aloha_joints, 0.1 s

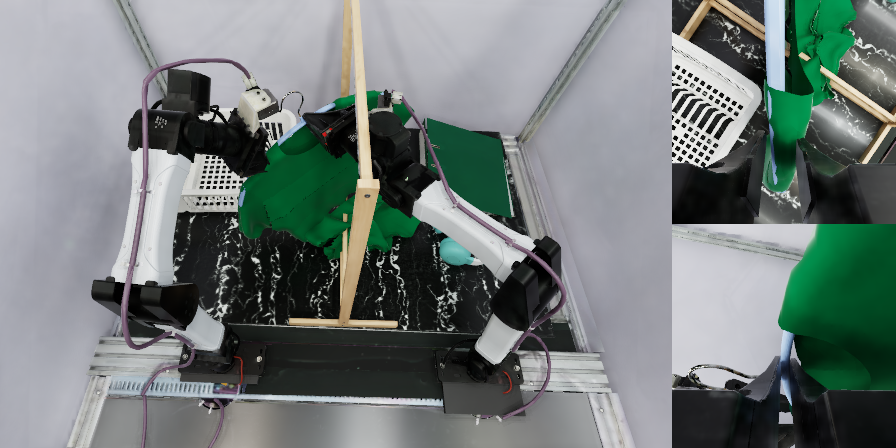R joints 44 102 95 6 7 77, 401 103 402, 80 60 -2, 12 -19 -97, 7. L joints -5 91 113 -74 37 35, 333 197 349, 45 -64 -62, -80 -59 2, 25. Camera -135 45 918, 50 0 -87, 3 -100 2
[-0.080, 1.584, 1.980, -1.300, 0.641, 0.615, 0.29, 0.761, 1.784, 1.653, 0.102, 0.119, 1.348, 0.08]

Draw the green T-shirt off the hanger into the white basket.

[-0.085, 1.593, 1.979, -1.300, 0.634, 0.614, 0.01, 0.762, 1.782, 1.651, 0.103, 0.118, 1.350, 0.00]
